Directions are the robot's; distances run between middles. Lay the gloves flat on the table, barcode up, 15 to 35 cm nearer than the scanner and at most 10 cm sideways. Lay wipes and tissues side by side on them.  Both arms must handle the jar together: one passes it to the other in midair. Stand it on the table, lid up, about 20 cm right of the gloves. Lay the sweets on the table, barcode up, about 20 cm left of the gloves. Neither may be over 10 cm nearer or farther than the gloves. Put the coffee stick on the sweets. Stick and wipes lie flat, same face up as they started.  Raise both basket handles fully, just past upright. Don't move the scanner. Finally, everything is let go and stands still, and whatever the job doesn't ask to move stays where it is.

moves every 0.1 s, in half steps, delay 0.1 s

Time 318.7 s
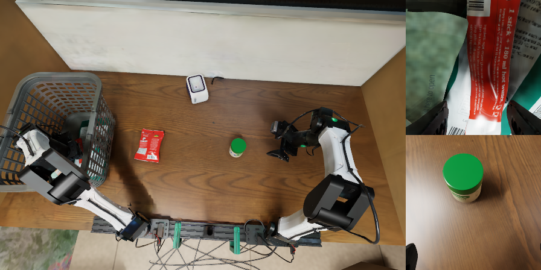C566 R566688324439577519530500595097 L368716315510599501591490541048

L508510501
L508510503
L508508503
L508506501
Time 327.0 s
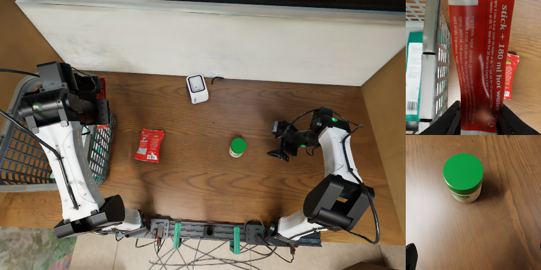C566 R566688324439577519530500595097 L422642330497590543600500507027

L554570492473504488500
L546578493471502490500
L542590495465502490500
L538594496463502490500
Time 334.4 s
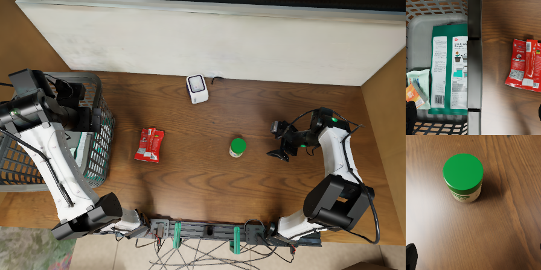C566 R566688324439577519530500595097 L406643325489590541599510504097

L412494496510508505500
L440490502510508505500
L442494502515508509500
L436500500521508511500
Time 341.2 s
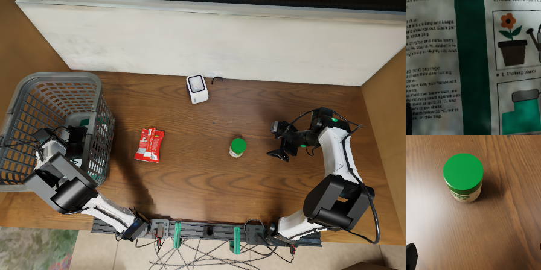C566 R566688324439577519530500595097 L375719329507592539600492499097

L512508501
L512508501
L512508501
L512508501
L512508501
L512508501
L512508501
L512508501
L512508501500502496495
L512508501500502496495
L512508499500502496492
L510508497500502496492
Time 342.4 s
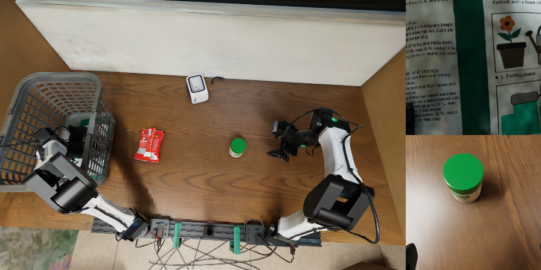C566 R566688324439577519530500595097 L376719329507592539600492499092

L510508497498502496492
L510508497498502496492
L508506497498502496492
L508506497498500496492
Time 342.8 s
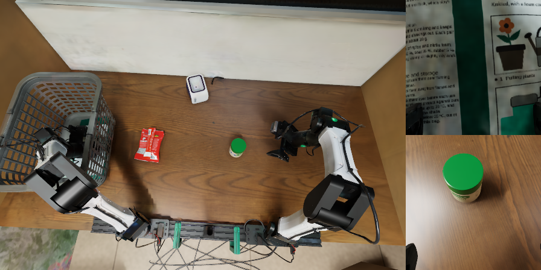C566 R566688324439577519530500595097 L376719330507591540600492499081

L508506497498500498492
L506506496498500498492
L508506495498500496492
L506506496498500498492
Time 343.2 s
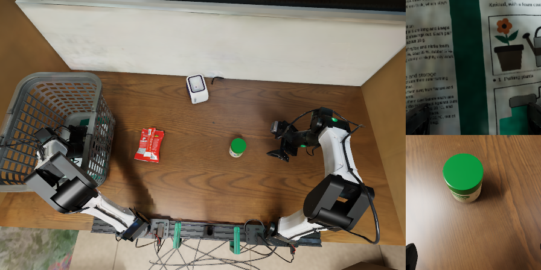C566 R566688324439577519530500595097 L376719330507591540600492499071

L506506496498500498492
L506506496498500498495
L506506496498500498506
L506506494
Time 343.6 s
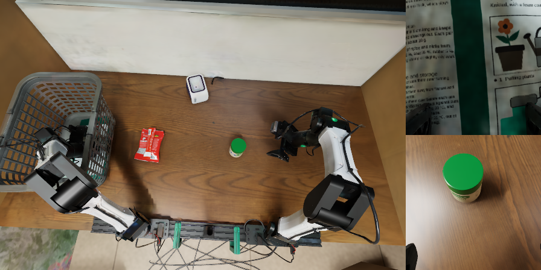C566 R566688324439577519530500595097 L376719330508591540600492499069

L506506494
L506506494
L506506494
L506506494
L506506494
L506506494
L506506494
L506506494
L506506494
L506506494
L506506494
L506506494
L504496496
L502486498
L502486498
L498486498
L496486500
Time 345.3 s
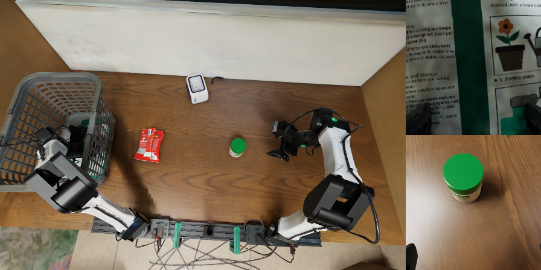C566 R566688324439577519530500595097 L377719330509592539600491498069

L494486500
L494486500
L494486500
L492486501
L492488503
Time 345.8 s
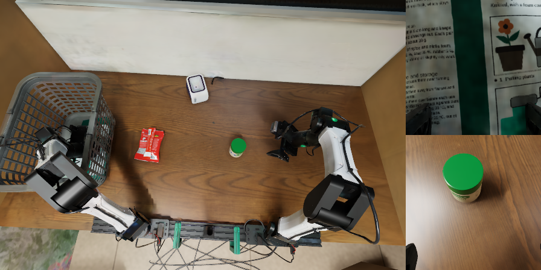C566 R566688324439577519530500595097 L377719330510592539599490498069

L490488503
L490488503
L490488503
L490488503
L490488503
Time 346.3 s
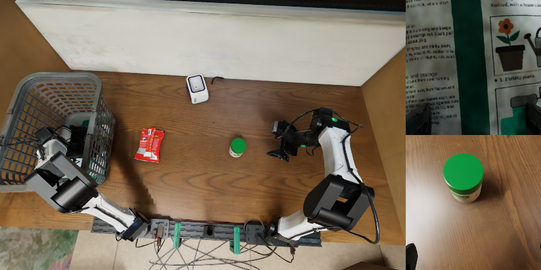C566 R566688324439577519530500595097 L378719329510592538599490498069

L488478505502496504500
L486466507
L484454507502496504500
L484444507504496504500
L478434507506496506500
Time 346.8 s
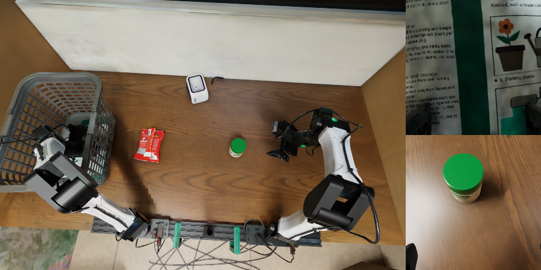C566 R566688324439577519530500595097 L377716329511593536599488499069

L474424508507496508500
L465410510509498509500
L455398513511498511500
L449384511513498513500
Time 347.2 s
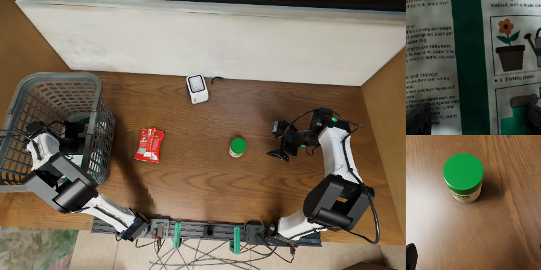C566 R566688324439577519530500595097 L378709329515593533599485500069

L448378507513500513500
L458368503513502513500
L466360502513504513500
L472360500513504511500
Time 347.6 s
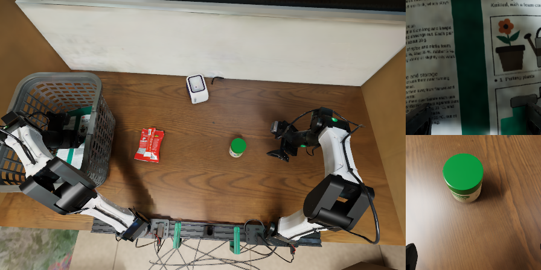C566 R566688324439577519530500595097 L373690328513593534599485502069

L472364502513504511500
L470384504517504519500
L470402504522504525500
L478398499526506526500
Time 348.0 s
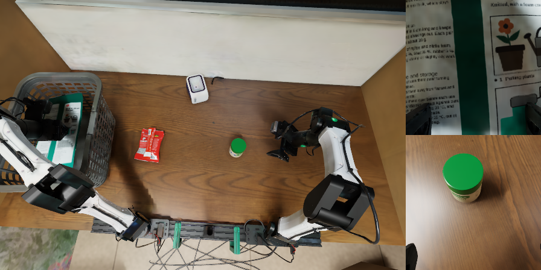C566 R566688324439577519530500595097 L372667328508592538600491500069

L482378493530506528500
L490358495536506532500
L496352494540506535500
L512360493540506533500
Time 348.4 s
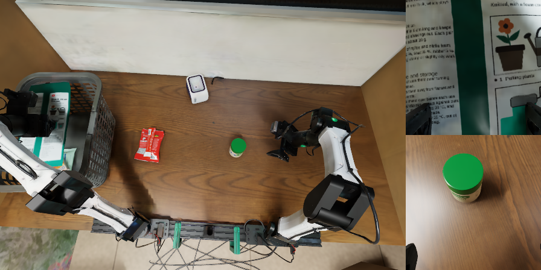C566 R566688324439577519530500595097 L369652327498587549600503499069

L523360490538506534500
L534366494536506532500
L542376495536506528500
L554396498529504520500
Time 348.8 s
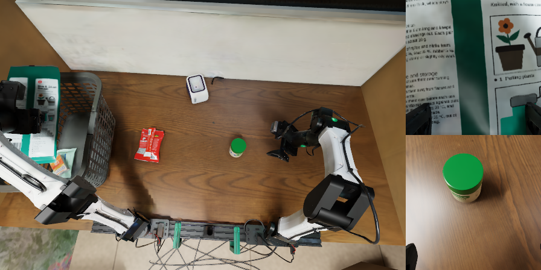C566 R566688324439577519530500595097 L372636326489579560599514499069

L564410498525504512500
L578428505518506505500
L582440505516506499500
L560452502514504501500
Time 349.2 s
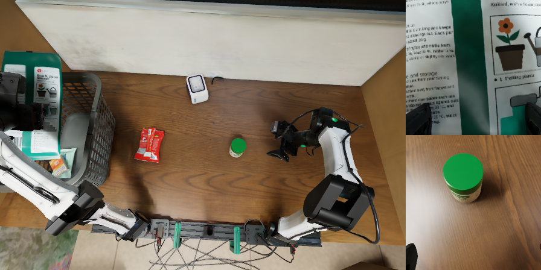C566 R566688324439577519530500595097 L383624326486572569598520499069

L562458500514502501500
L574466499512502499500
L566476502510502497500
L564486502506498494500
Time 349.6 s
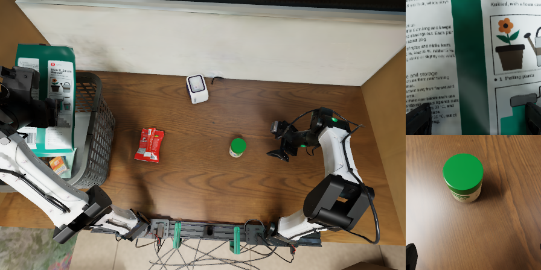C566 R566688324439577519530500595097 L395619327491569572598518496069

L564496504501498490500
L565502506497498490500
L566506504497496490500
L570510499497496490500
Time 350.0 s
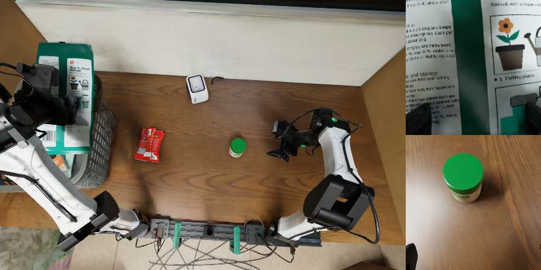C566 R566688324439577519530500595097 L406619328496569572599512494069

L566510500497496492500
L564512500495494492500
L564518504493494490500
L554520504493492492500
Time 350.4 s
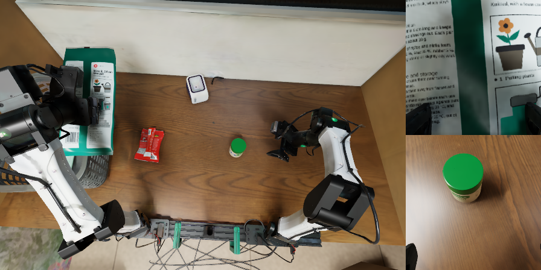C566 R566688324439577519530500595097 L421623329504574567599504490069

L552526505489492493500
L554530504486492493500
L552530503486492493500
L550538503482492495500
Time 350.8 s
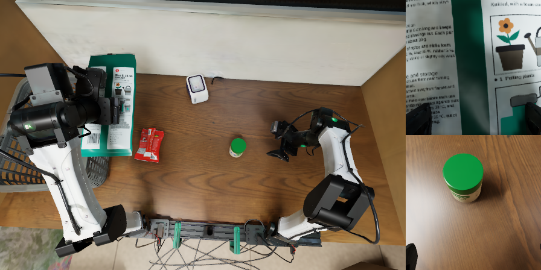C566 R566688324439577519530500595097 L434628329509579561599497489069

L549548507478492495500
L547552509478492497500
L543562515474492500500
L543570515472492502500
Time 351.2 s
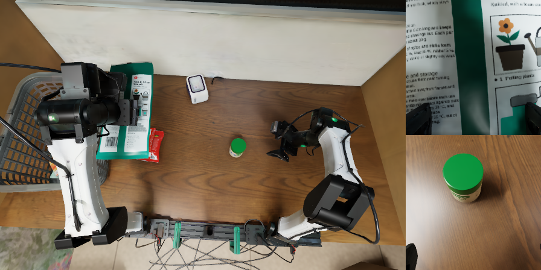C566 R566688324439577519530500595097 L445634328513585552599492489069

L543570515474492502500
L541572513480492503500
L541574513488492505500
L541572515494492504500
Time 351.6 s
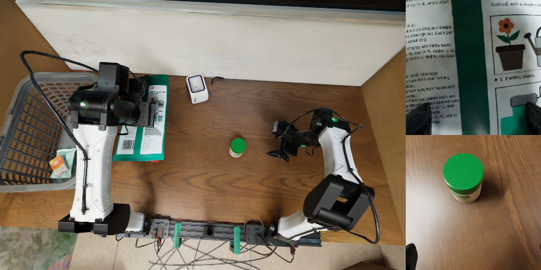C566 R566688324439577519530500595097 L454645329513591539599490490069

L537568508500492504500
L534562502504494504500
L532560500506494504500
L518540499506494504500
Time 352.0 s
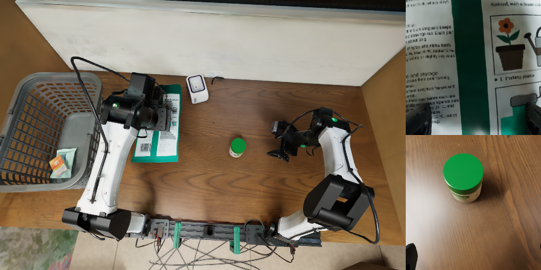C566 R566688324439577519530500595097 L463659331513593535599490491069

L516544501506494504500
L520550505508494503500
L528564502506496504500
L518552501504496504500
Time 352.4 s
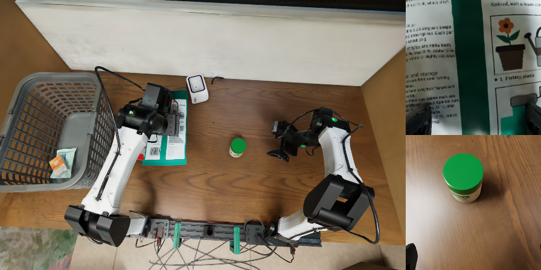C566 R566688324439577519530500595097 L469668331513593535599490491069

L516552503506496504500
L518556507508496503500
L524568502506498504500
L514548501504496504500
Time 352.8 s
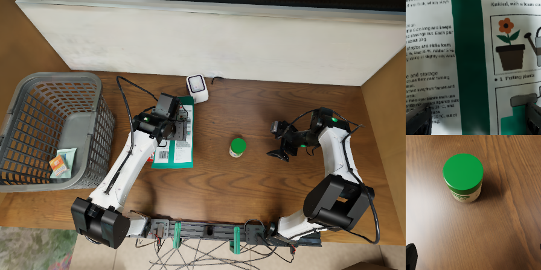C566 R566688324439577519530500595097 L474679331513592536599490491069

L514550503504496504500
L521562509506496504500
L526582506502498506500
L514566503498498506500
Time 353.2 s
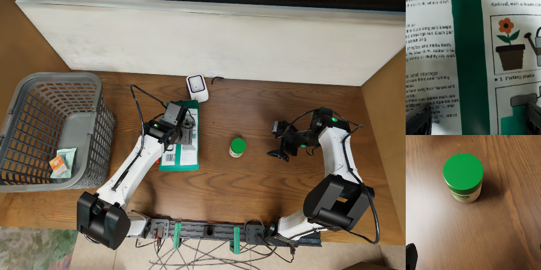C566 R566688324439577519530500595097 L479687332514591538599489490069

L512570503498496506500
L518572507502496506500
L526588504502498506500
L512572499498496506500
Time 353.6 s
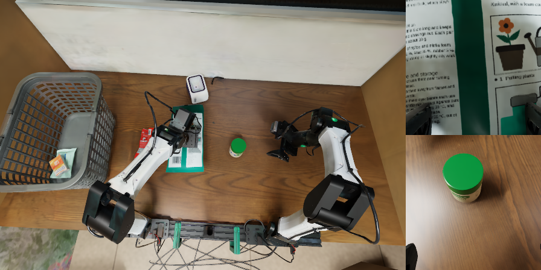C566 R566688324439577519530500595097 L484697332514591538599489490069

L510570501498496506500
L514572507502496506500
L518576503502498506500
L506578496499498508500
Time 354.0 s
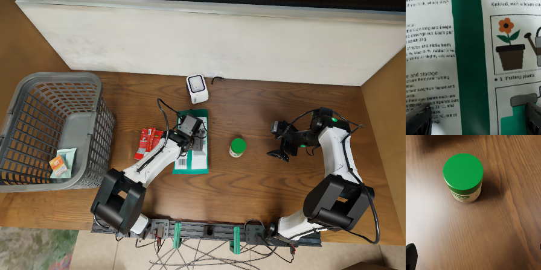C566 R566688324439577519530500595097 L489707333514592538599489490069

L498568500500496506500
L496560502502496506500
L494550498502498506500
L492544499502498506500
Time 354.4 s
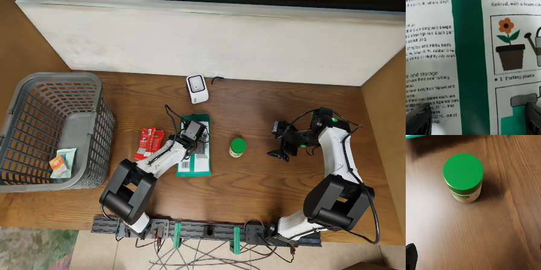C566 R566688324439577519530500595097 L491717333514592537599489490069

L490538501502498506500
L488536499502498506500
L488534499503498508500
L488532499502498506500
